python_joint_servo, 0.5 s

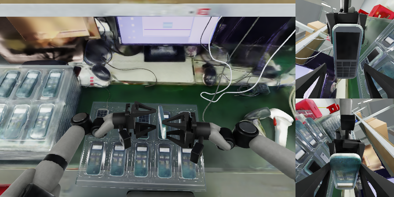R joints -23 45 -51 -97 -33 -49 -1, 374 25 169, 9 99 -9, 46 4 89, 53. L joints -21 36 -32 -68 -35 -79 -4, 414 67 151, 5 -100 -2, -47 -1 -88, 70. Camera 194 78 700, 48 1 -88, 1 -100 -1
right.servo_j([-0.407, 0.788, -0.883, -1.685, -0.576, -0.850, -0.019])
right.gripper.move(0.053)
left.servo_j([-0.370, 0.628, -0.560, -1.186, -0.614, -1.377, -0.078])
left.gripper.move(0.070)

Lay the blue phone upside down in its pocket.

right.servo_j([-0.406, 0.788, -0.881, -1.683, -0.576, -0.851, -0.017])
right.gripper.move(0.042)
left.servo_j([-0.330, 0.578, -0.499, -1.197, -0.685, -1.376, -0.059])
left.gripper.move(0.067)
